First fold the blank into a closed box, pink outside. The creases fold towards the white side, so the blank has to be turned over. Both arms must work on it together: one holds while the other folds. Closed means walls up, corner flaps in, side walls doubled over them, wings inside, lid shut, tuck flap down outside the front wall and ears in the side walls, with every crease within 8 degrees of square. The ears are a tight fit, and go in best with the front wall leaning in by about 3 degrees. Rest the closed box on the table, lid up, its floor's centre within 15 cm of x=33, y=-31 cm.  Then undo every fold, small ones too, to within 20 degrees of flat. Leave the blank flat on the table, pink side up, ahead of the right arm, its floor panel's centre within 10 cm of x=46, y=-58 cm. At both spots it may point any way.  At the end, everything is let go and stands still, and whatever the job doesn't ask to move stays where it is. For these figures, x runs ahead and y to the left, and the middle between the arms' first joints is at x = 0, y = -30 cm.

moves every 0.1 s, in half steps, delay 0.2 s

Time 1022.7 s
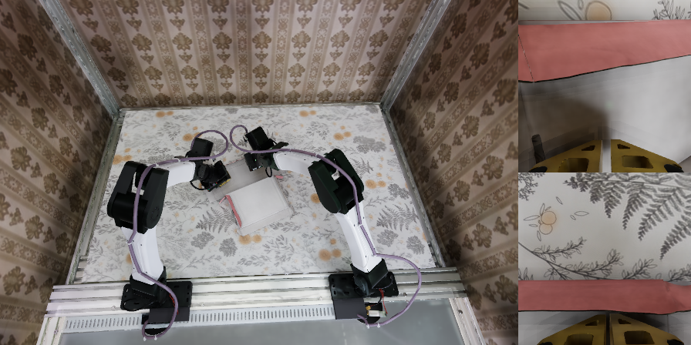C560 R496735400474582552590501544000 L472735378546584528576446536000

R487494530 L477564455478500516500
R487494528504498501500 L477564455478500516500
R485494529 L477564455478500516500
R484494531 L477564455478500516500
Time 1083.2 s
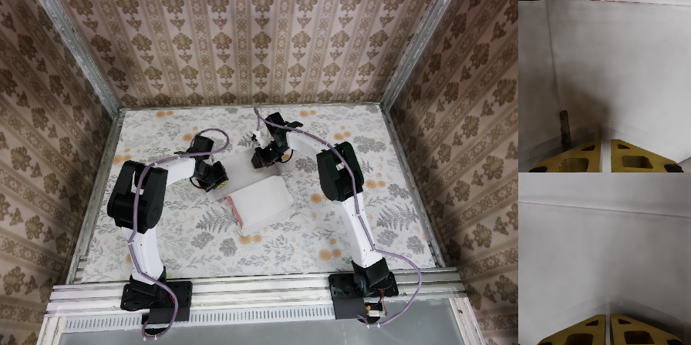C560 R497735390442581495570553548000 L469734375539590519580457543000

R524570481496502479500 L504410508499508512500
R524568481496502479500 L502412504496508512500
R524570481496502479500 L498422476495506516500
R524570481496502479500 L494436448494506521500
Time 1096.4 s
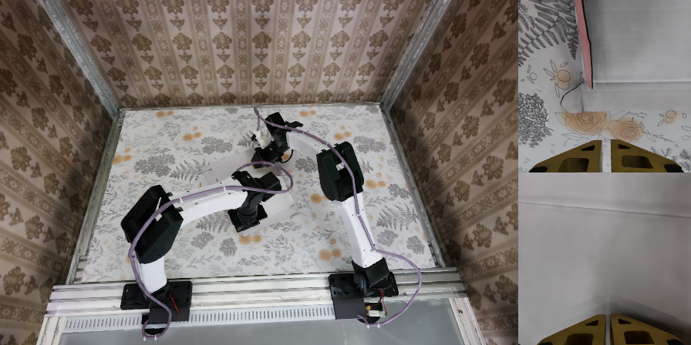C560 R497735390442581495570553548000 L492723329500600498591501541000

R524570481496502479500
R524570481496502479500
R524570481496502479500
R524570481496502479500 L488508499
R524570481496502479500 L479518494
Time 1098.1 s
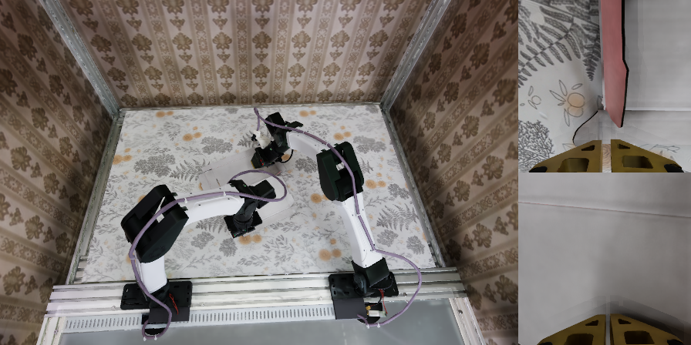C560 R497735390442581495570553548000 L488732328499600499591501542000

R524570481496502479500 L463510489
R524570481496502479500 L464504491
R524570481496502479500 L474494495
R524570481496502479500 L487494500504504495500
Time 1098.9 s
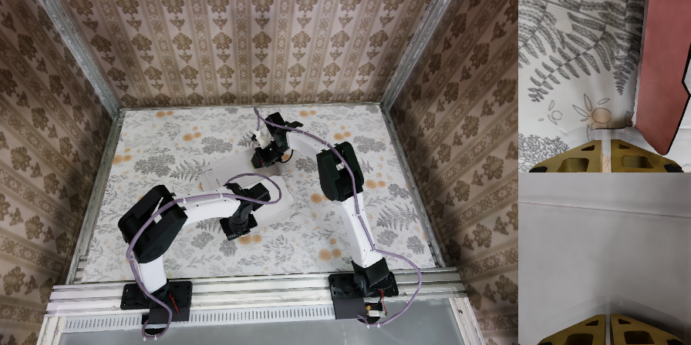C560 R497735390442581495570553548000 L484735326498600498591503542000

R524570481496502479500 L490510500
R524570481496502479500 L490510500
R524570481496502479500 L490508500
R524570481496502479500 L488508499
R524570481496502479500 L488510499
R524568481496502479500 L488508499
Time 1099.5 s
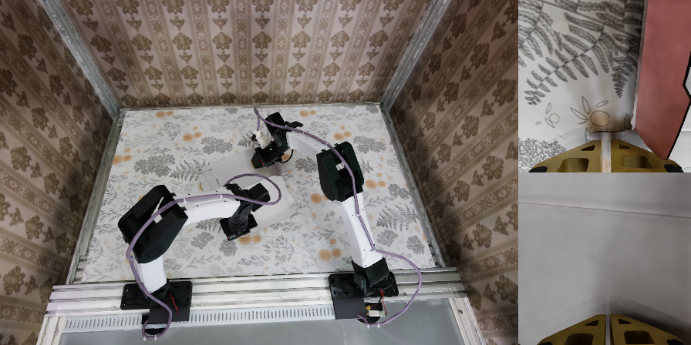C560 R497735390442581495570553548000 L484736326499600499591502541000

R524570481496502479500 L488508499
R524570481496502479500 L488508499
R524570481496502479500 L488508499
R526570482496502479500 L488508499
R524570481496502479500 L488508499
R524570481496502479500 L488486499
R524570481496502479500 L490464497
R524570481496502479500 L494444498
R524570481496502479500 L494422498
R524570481496502479500 L496428499
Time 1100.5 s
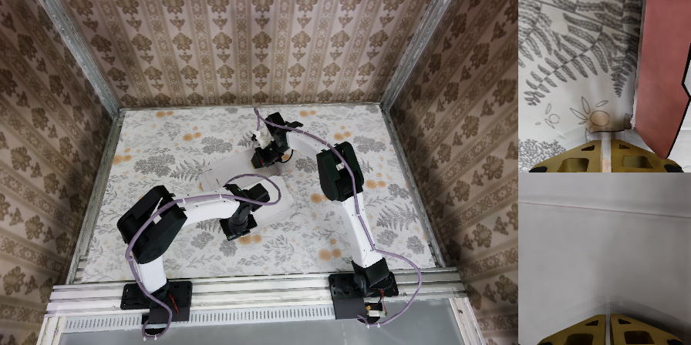C560 R497735390442581495570553548000 L484735326498600498591502541000

R524570481496502479500 L492448497
R524570481496502479500 L484472491
R524570481496502479500 L484480491
R524570481496502479500 L488480493
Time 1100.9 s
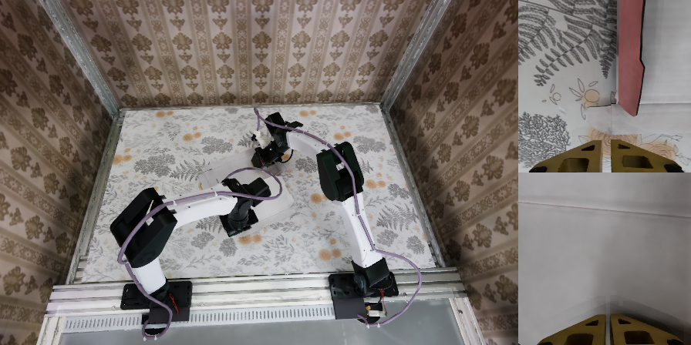C560 R497735390442581495570553548000 L485729327500600500591500541000

R524570481496502479500 L489480494
R524570481496502479500 L492482497
R524570481496502479500 L497484500
R524570481496502479500 L499490502
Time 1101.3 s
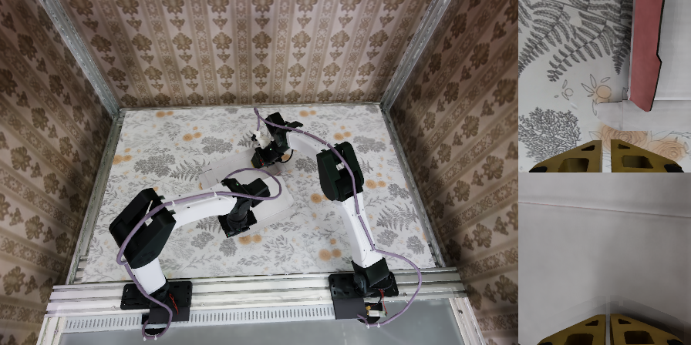C560 R497735390442581495570553548000 L484727326499600499591502541000

R524570481496502479500 L500496503
R524570481496502479500
R524570481496502479500
R524570481496502479500
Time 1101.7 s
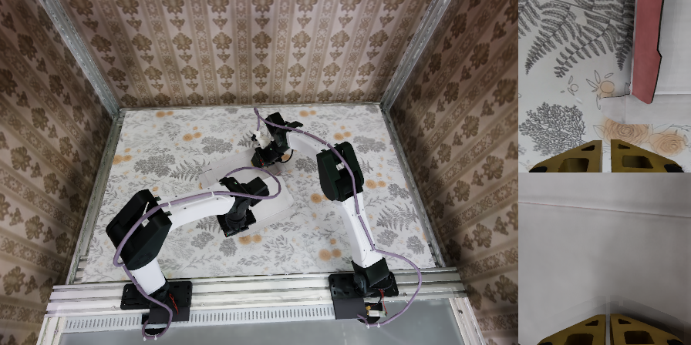C560 R497735390442581495570553548000 L483726326499600499592502540000

R526570482496502479500 L506478509507500498500
R524570481496502479500 L508454519514500495500
R524570481496502479500 L511436526522500494500
R524570481496502479500 L508428526525500494500
R524568481496502479500 L505454546526502495500
R524570481496502479500 L502478567527502498500
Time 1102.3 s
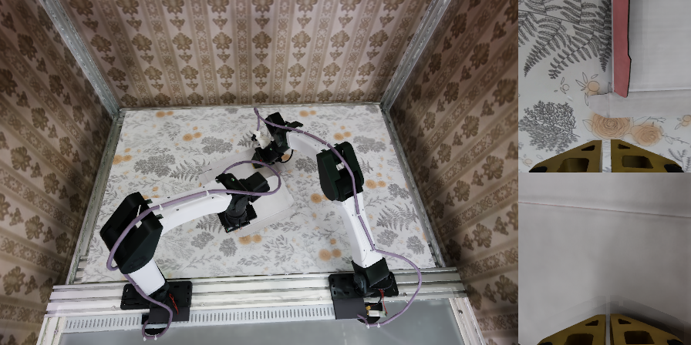C560 R497735390442581495570553548000 L485717330504600508591493540000

R524570481496502479500 L503498562521504498500
R524570481496502479500 L511502578525504497500
R524570481496502479500 L520502593529506492500
R524570481496502479500 L524504584526506492500
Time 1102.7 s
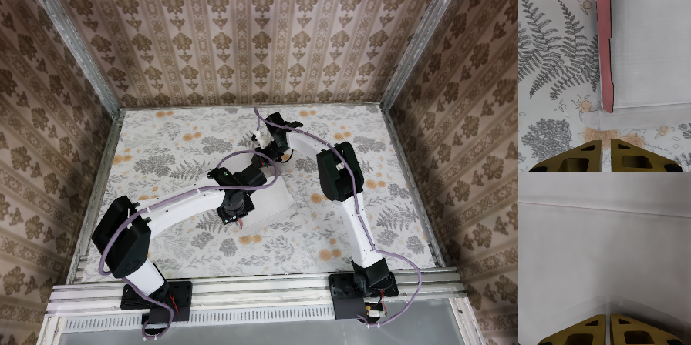C560 R497735390442581495570553548000 L483714337504598517592490539000

R524570481496502479500 L527508593529506492500
R524570481496502479500 L528512599529506492500
R524570481496502479500 L528514589526506492500
R524570481496502479500 L521520588525506494500
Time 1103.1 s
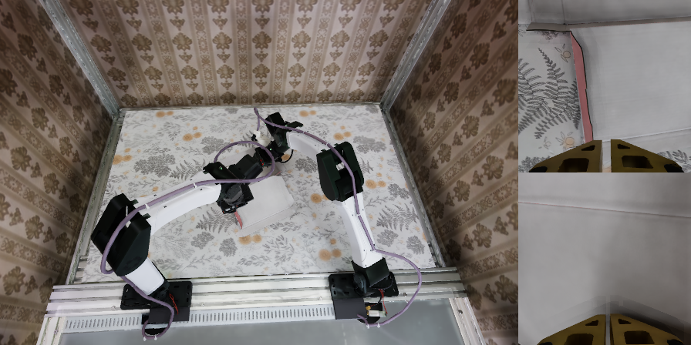C560 R497735390442581495570553548000 L484712346507596527592483536000

R524570481496502479500 L520526583525506494500
R526570482496502479500 L515534579524506495500
R526568482496502479500 L515532559518504496500
R524570481496502479500 L513536550514504498500
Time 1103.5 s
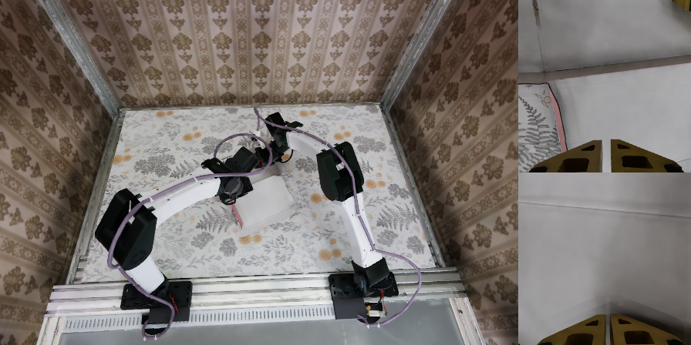C560 R497735390442581495570553548000 L484713358510592537592477532000

R524570481496502479500 L510540540511504498500
R524570481496502479500 L505546539510504500500
R524570481496502479500 L503546535507502500500
R524570481496502479500 L506544532507502500500
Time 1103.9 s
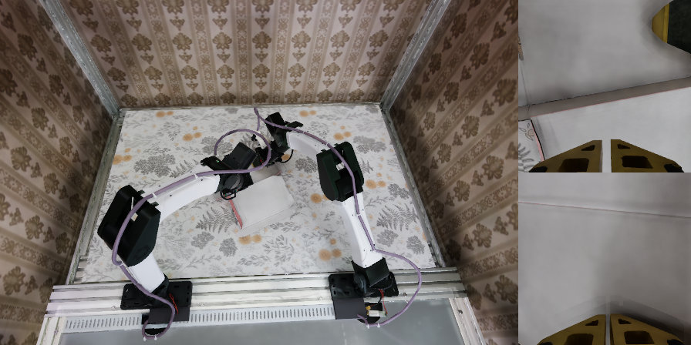C560 R497735390442581495570553548000 L484714364512590542592474529000

R524568481496502479500 L507540530507502500500
R524570481496502479500 L505540529508502499500
R524570481496502479500 L504542528507502500500
R524570481496502479500 L505542524507502500500
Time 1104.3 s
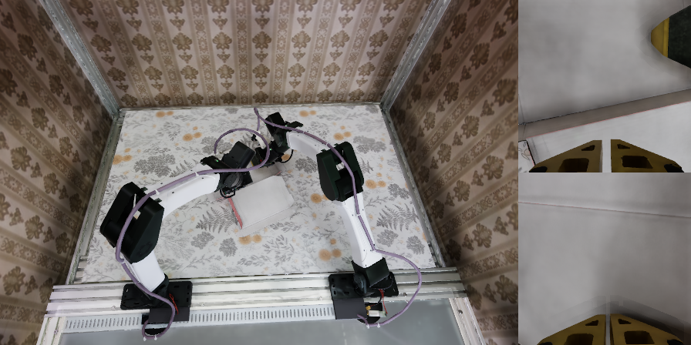C560 R497735390442581495570553548000 L484715366513589544592473528000

R524570481496502479500 L506538519
R524570481496502479500 L506536515
R524570481496502479500 L506534512
R524570481496502479500 L506534512
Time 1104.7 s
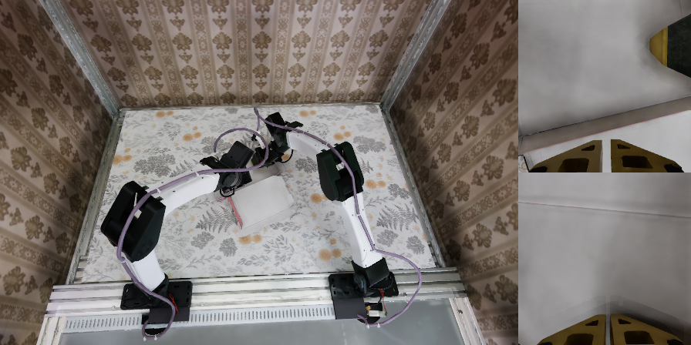C560 R497735390442581495570553548000 L484716368513588546592472526000

R524570481496502479500 L504536511
R524570481496502479500 L506530509
R524570481496502479500 L506514509
R524570481496502479500 L507498510
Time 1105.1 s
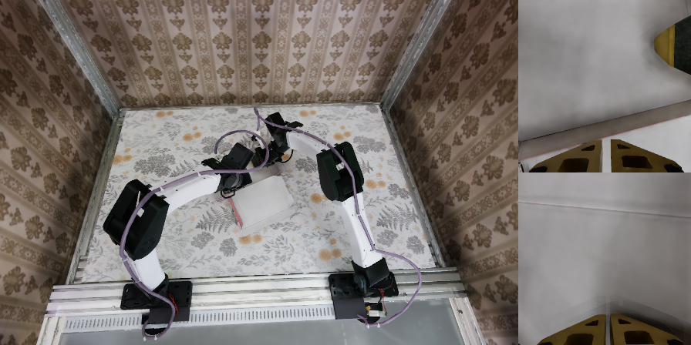C560 R497735390442581495570553548000 L484720369512589545593474526000

R524570481496502479500 L507494508
R524568481496502479500 L503496502
R524570481496502479500
R524570481496502479500
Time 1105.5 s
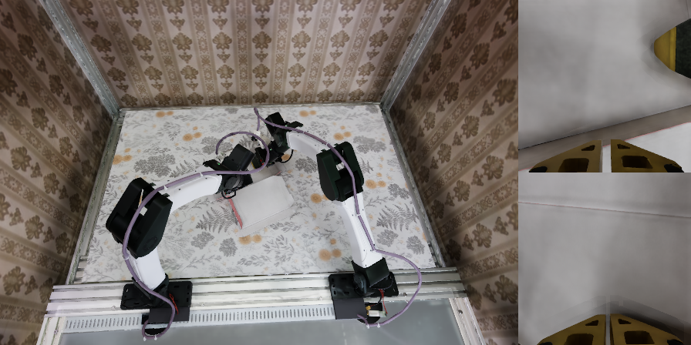C560 R497735390442581495570553548000 L485720370513587547592472526000

R524570481496502479500 L500516497
R524570481496502479500 L498530499
R524570481496502479500 L498540499
R526570482496502479500 L498542499
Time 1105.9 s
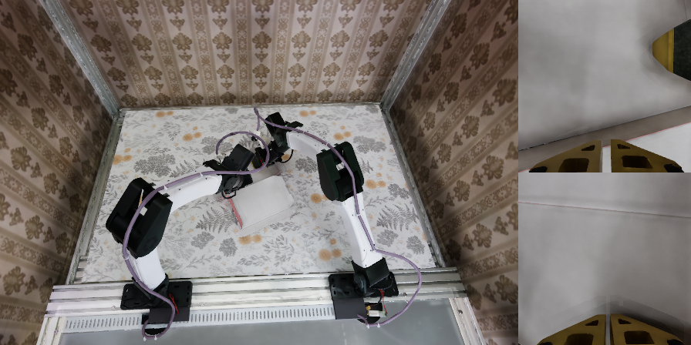C560 R497735390442581495570553548000 L485721370513587547592472526000

R524570481496502479500 L502534501
R524570481496502479500 L502518504
R524570481496502479500 L504514505
R524570481496502479500 L502514504
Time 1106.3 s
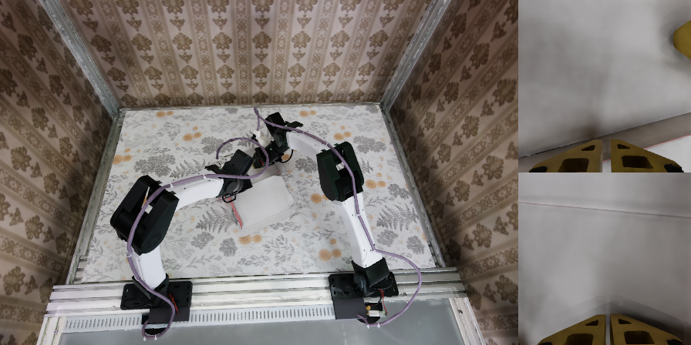C560 R497735390442581495570553548000 L484727369513588546593473526000

R524570481496502479500 L499520502
R524570481496502479500 L498524499
R526570482496502479500 L498524499
R524570481496502479500 L499516502
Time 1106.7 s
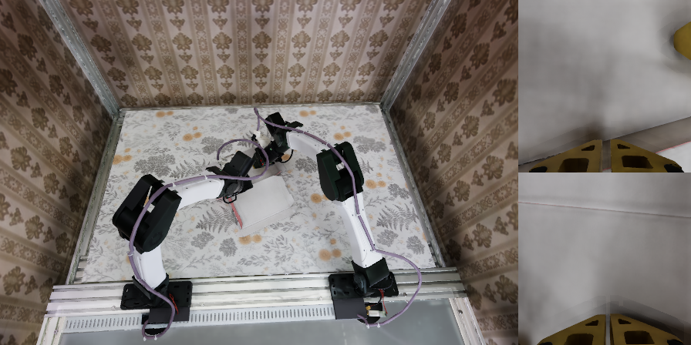C560 R497735390442581495570553548000 L485729370513587547592472526000

R524570481496502479500 L499510502
R524570481496502479500 L500506500
R524570481496502479500 L498506499
R524570481496502479500 L497506498
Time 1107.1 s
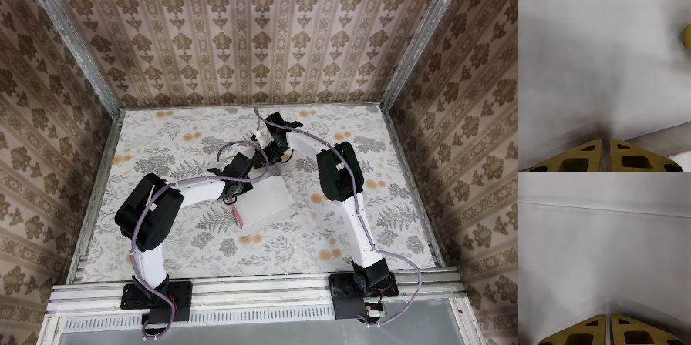C560 R497735390442581495570553548000 L485730370513587547592472526000

R524570481496502479500 L497506498
R524570481496502479500 L498504499
R524570481496502479500
R524570481496502479500
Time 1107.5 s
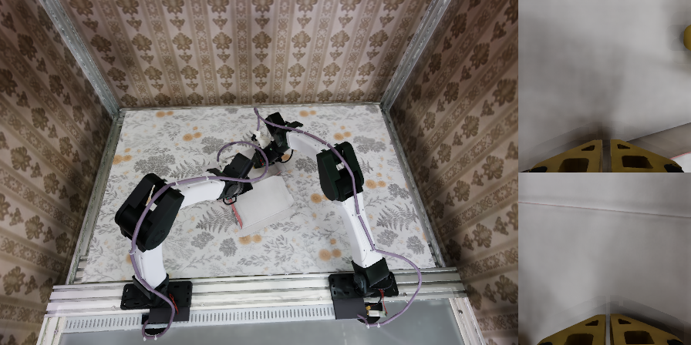C560 R497735390442581495570553548000 L484731370513587547592472526000

R524570481496502479500
R526570482496502479500 L503508492
R524570481496502479500 L505512486
R524570481496502479500 L506518482
R524570481496502479500 L507522478
R524570481496502479500 L509522469
R524570481496502479500 L513522460492500501500
R526570482496502479500 L516522452490500500500
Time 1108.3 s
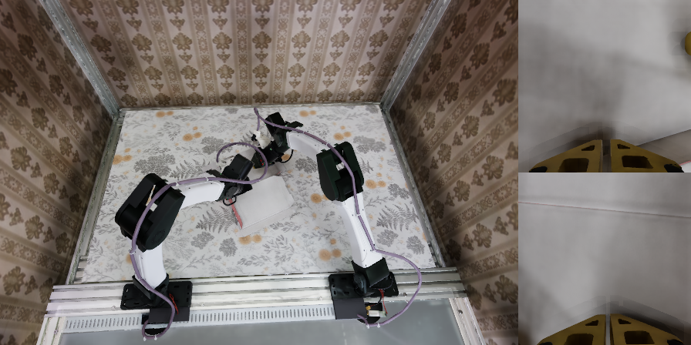C560 R497735390442581495570553548000 L484731371513585550592471526000

R524570481496502479500 L517522448488500499500
R524570481496502479500 L519520449488500499500
R524570481496502479500 L516516452490500497500
R526570482496502479500 L515512456490500497500
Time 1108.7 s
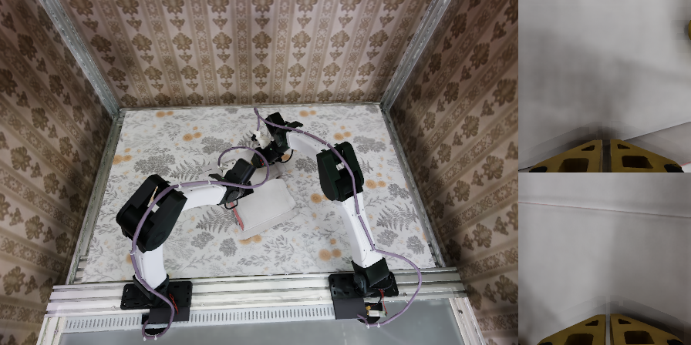C560 R497735390442581495570553548000 L485733368512586550593472525000

R524570481496502479500 L517512455490500497500
R524570481496502479500 L517512450490502497500
R524570481496502479500 L517512448488502499500
R524570481496502479500 L517514448487504498500
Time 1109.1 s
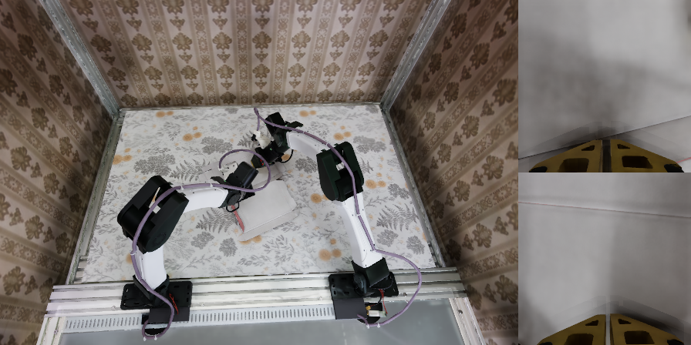C560 R497735390442581495570553548000 L486734367510585552592472527000

R524570481496502479500 L516512449484504495500
R524570481496502479500 L517514450484506495500
R524570481496502479500 L517514450484506495500
R524570481496502479500 L517512450482508497500
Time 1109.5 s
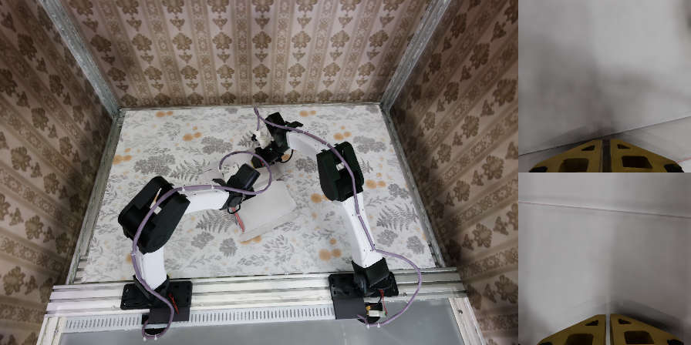C560 R497735390442581495570553548000 L486734367509584554592472528000

R524570481496502479500 L516512449482508497500
R524570481496502479500 L517510455484508495500
R524570481496502479500 L513510457484508495500
R524570481496502479500 L508510463485506496500
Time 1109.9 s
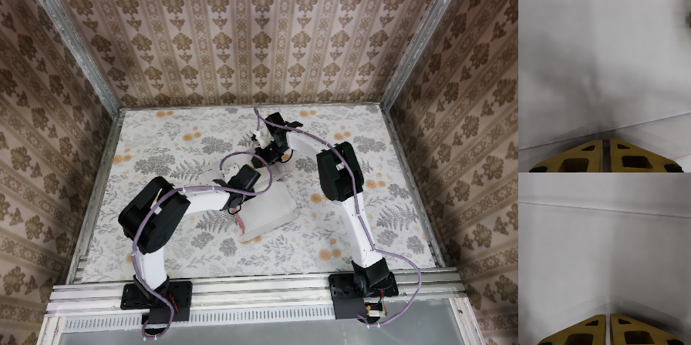C560 R497735390442581495570553548000 L487734366510584554592472528000

R524570481496502479500 L500506480490502500500
R524570481496502479500 L492500494
R524570481496502479500 L491500496
R526570482496502479500 L491500498
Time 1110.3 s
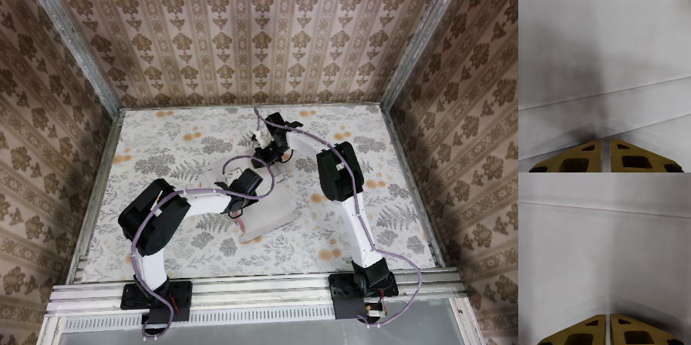C560 R497735390442581495570553548000 L489735361514586549592471526000

R526570482496502479500 L492498501
R524570481496502479500 L492498501
R524570481496502479500 L492498504
R524570481496502479500 L492498504
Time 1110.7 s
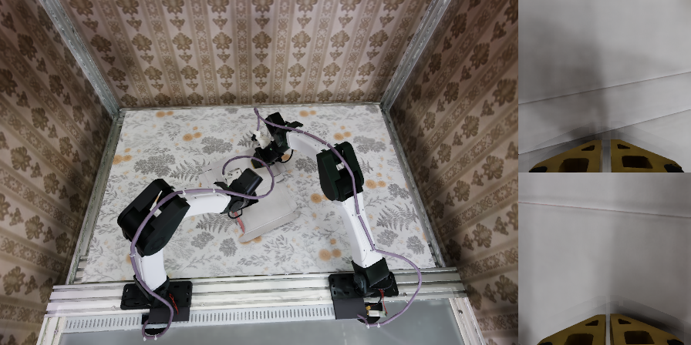C560 R497735390442581495570553548000 L489735361514587547592471526000

R524570481496502479500 L494498505
R524570481496502479500 L495498506
R524570481496502479500 L496498505
R526570482496502479500 L499498504
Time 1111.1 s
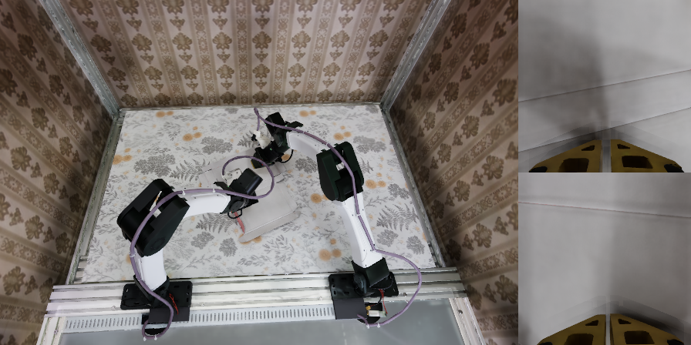C560 R497735390442581495570553548000 L489735360514587547592472526000

R524570481496502479500 L499498504
R524570481496502479500 L499498504
R524570481496502479500 L499498504
R526570482496502479500 L499498504
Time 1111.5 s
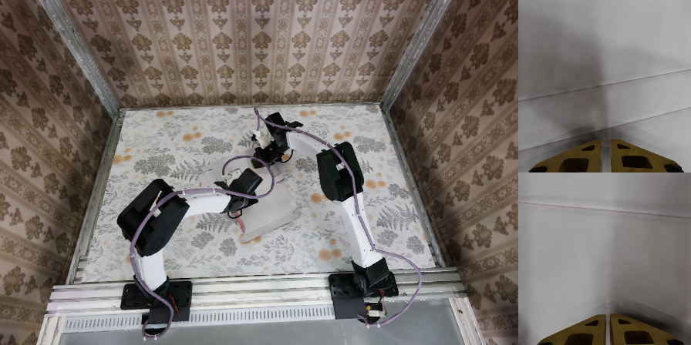C560 R497735390442581495570553548000 L489735360513588546592472526000

R526570482496502479500 L499498504
R524570481496502479500 L501498506
R524570481496502479500 L502498504
R526570482496502479500 L502498504
R524570481496502479500 L500504503
R524570481496502479500 L500510503
R524570481496502479500 L500512503
R524570481496502479500 L500518503
R524570481496502479500 L500524503
R524570481496502479500 L499524502
R526570482496502479500 L499526502
R526570482496502479500 L499526502
R524570481496502479500 L499524502
R524570481496502479500 L499524502
R524570481496502479500 L499524502
R526570482496502479500 L499524502
R524570481496502479500 L496524502
R524570481496502479500 L496524502
R526570482496502479500 L499524502
R524570481496502479500 L499524502
R524570481496502479500 L500510500
R524570481496502479500 L498498499
R526570482496502479500 L500484497
R524570481496502479500 L498472499
R524570481496502479500 L514460475490496500500
R526570482496502479500 L525450451479496502500
R524570481496502479500 L534446445478496499500
R526570482496502479500 L546436439476494495500
R524570481496502479500 L548432436474492491500
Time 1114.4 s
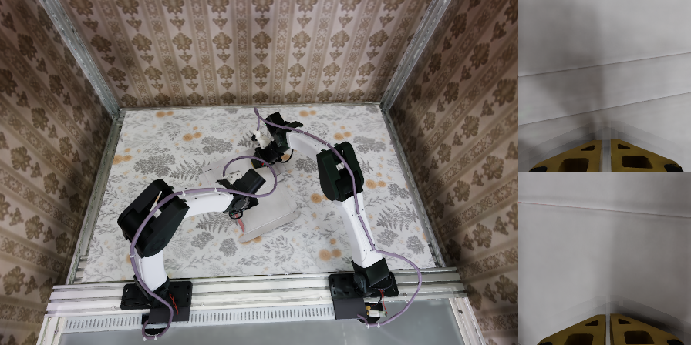C560 R497735390442581495570553548000 L489734354507592537594481530000

R524570481496502479500 L548434443477492490500
R526570482496502479500 L545454437473492489500
R526570482496502479500 L539474435472492491500
R524570481496502479500 L538486436472494491500
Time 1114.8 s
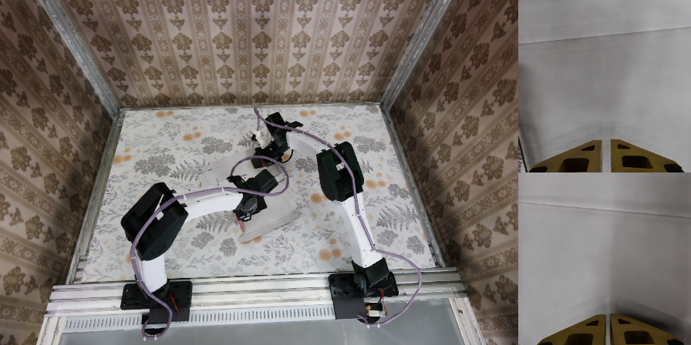C560 R497735390442581495570553548000 L495728345506596526593485534000

R524570481496502479500 L534490455480496490500
R524570481496502479500 L533494463482496491500
R526570482496502479500 L534496468483496492500
R524570481496502479500 L537496471486498492500
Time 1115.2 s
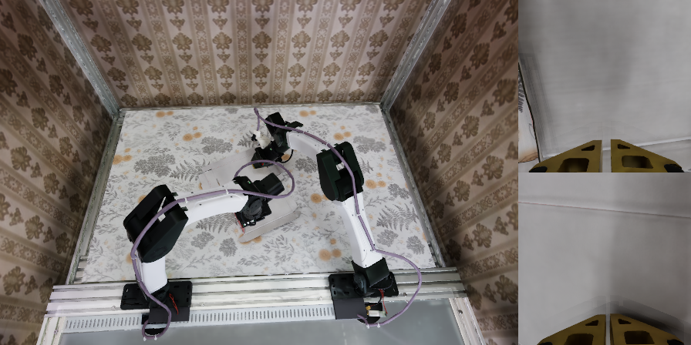C560 R497735390442581495570553548000 L497728337505599515592489538000

R524570481496502479500 L538494473487498490500
R526570482496502479500 L532492477489498492500
R526570482496502479500 L533492480489498492500
R524570481496502479500 L533492480489500492500
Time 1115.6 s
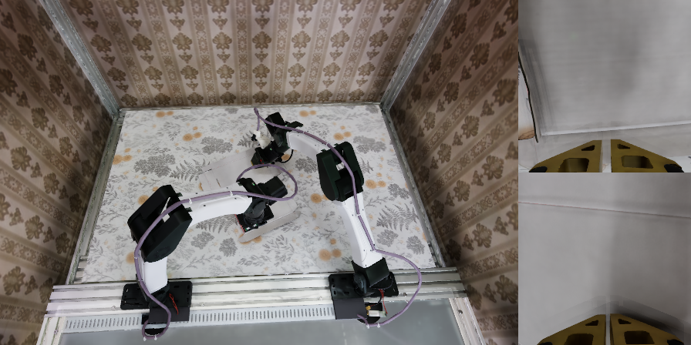C560 R497735390442581495570553548000 L498729333505599509591492540000

R524570481496502479500 L533492480490500490500
R524570481496502479500 L530492483492500491500
R526570482496502479500 L528490489494500491500
R524570481496502479500 L528490493496500492500
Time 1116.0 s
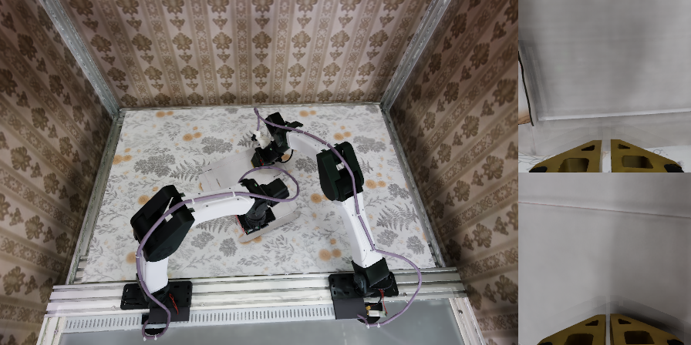C560 R497735390442581495570553548000 L500729330505600505591493540000

R524570481496502479500 L525490497496500492500
R526570482496502479500 L527490498498500493500
R524570481496502479500 L527488498499500492500
R524570481496502479500 L526488499499500492500
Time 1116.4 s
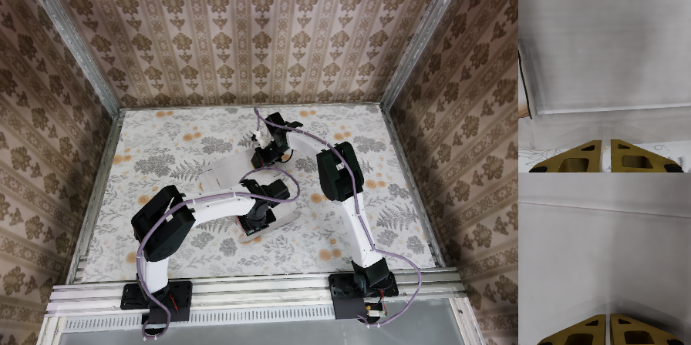C560 R497735390442581495570553548000 L500729329505600504591494541000

R524570481496502479500 L521490498499500492500
R526570482496502479500 L513494500
R526570482496502479500 L507498500
R524570481496502479500 L506498502
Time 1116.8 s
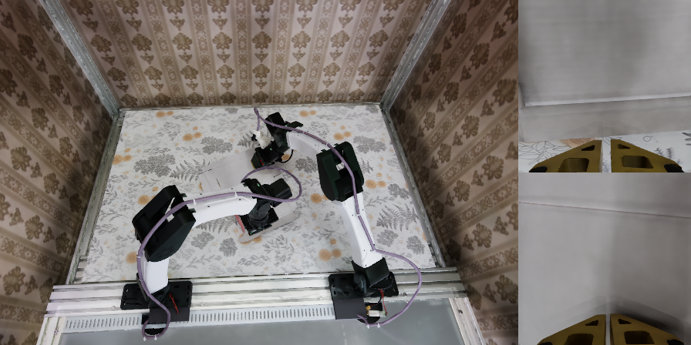C560 R497735390442581495570553548000 L502728329508600503591492541000

R524570481496502479500 L506498502
R526570482496502479500 L505498504
R524570481496502479500 L503498502
R524570481496502479500 L503500502
R524570481496502479500 L503500502
R524570481496502479500
R524570481496502479500
R526570482496502479500
R524570481496502479500
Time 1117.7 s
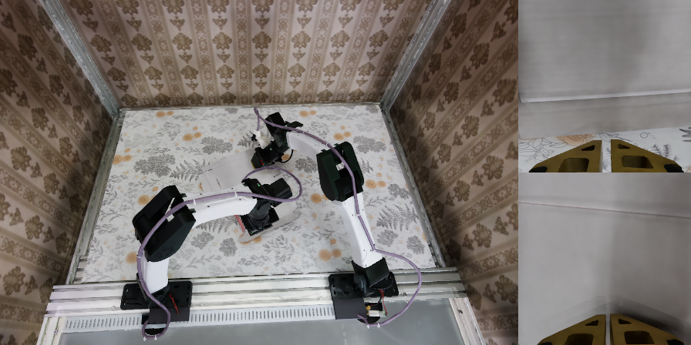C560 R497735390442581495570553548000 L503728329509600503591491541000

R526570482496502479500
R526570482496502479500
R524570481496502479500
R524570481496502479500 L497512500
R524570481496502479500 L497524500
R524570481496502479500 L496536499
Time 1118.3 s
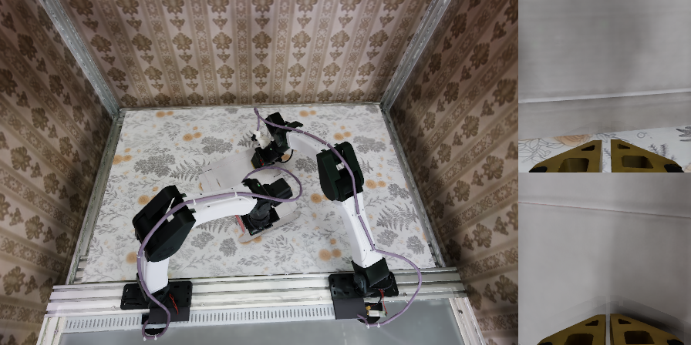C560 R497735390442581495570553548000 L503728329509600503591490541000

R526570482496502479500 L491544496
R524570481496502479500 L488542493498500506500
R524570481496502479500 L489538494
R524570481496502479500 L491532496
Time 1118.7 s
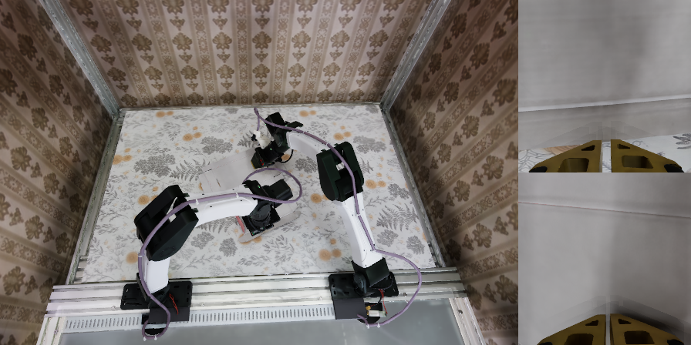C560 R497735390442581495570553548000 L504731330510599504591489541000

R524570481496502479500 L486532495
R524570481496502479500 L485534494
R526570482496502479500 L485534494498500506500
R524570481496502479500 L485536494498500506500
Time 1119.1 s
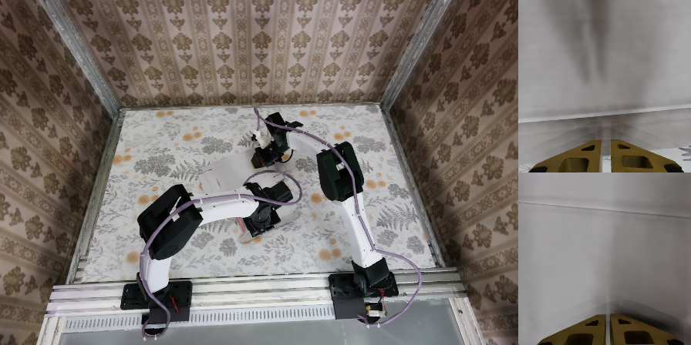C560 R497735390442581495570553548000 L505734330511599504591488540000

R524570481496502479500 L485530494498500506500
R526570482496502479500 L483524492498500506500
R524570481496502479500 L485518494498500506500
R524570481496502479500 L483520492498500506500
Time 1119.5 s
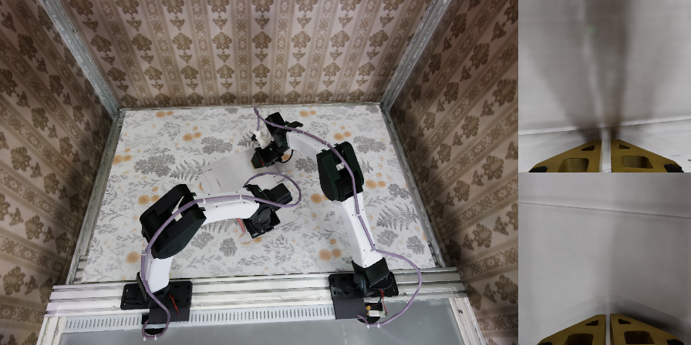C560 R497735390442581495570553548000 L505736330511599504591488540000

R526570482496502479500 L483520492497500508500
R526570482496502479500 L483518492498500506500
R524570481496502479500 L483518492498500506500
R524570481496502479500 L483518492498500506500
R526570482496502479500 L483518492497500508500
R524570481496502479500 L483518492498500506500
R524570481496502479500 L486492495
R524570481496502479500 L490466497499500504500
R524570481496502479500 L497440500500500503500
R524570481496502479500 L503416502500500500500
R524570481496502479500 L497392508512504501500
R524570481496502479500 L481380508519506504500
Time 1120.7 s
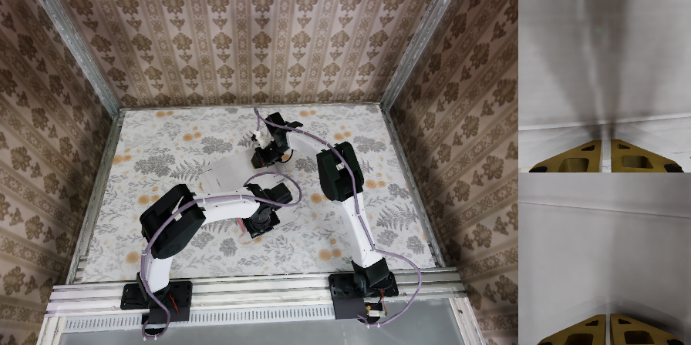C560 R497735390442581495570553548000 L505733330509600503591490540000

R524570481496502479500 L468378506524506508500
R526570482496502479500 L456378515528508509500
R524570481496502479500 L448382523532508511500
R524570481496502479500 L441392525530510513500
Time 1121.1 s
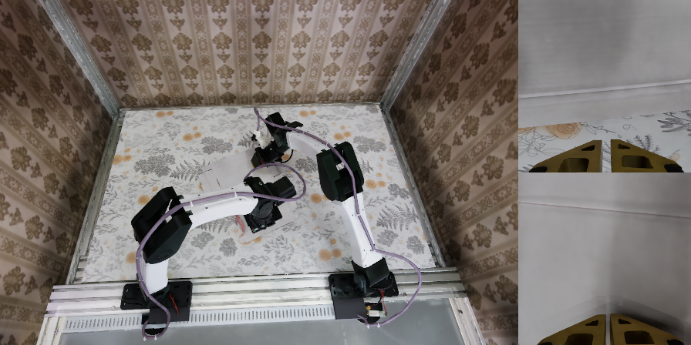C560 R497735390442581495570553548000 L504720331509599511592488538000

R519554484496502482500 L432404537532510514514
R514538488497502488500 L422414546533510513509
R510526490498502489500 L419426551532510514507
R505512494498500493500 L407442557532510514506
